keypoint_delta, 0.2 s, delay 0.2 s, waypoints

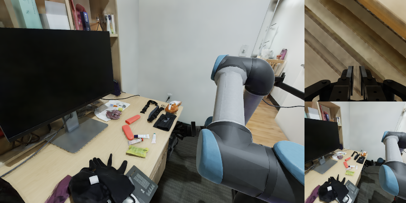R 174 637 794, -98 14 14, 3 -60 80, 9. Camera 533, 3 46 89, 100 -6 0

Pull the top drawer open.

R511523514506503547505448517
